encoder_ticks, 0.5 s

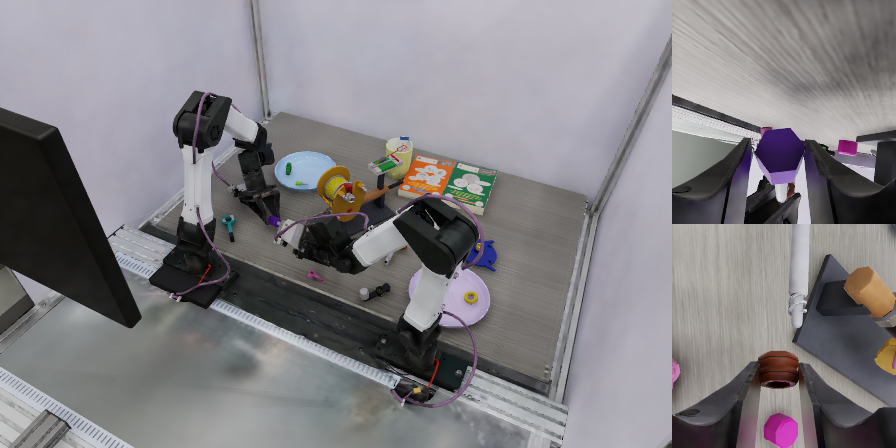R joints 76 83 30 20 16 -39, 150 34 83, 45 72 -52, 76 -1 65, 22. L joints 4 109 61 -64 22 -62, 223 226 39, -32 -41 -86, 91 -38 -16, 27. Camera -623 -412 1006, 65 33 -69, 45 -89 0
2912,2997,2395,2276,2226,1603,22,2093,3293,2747,1322,2300,1348,27

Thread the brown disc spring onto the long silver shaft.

2916,2993,2401,2314,2231,1605,0,2093,3293,2747,1322,2300,1348,0
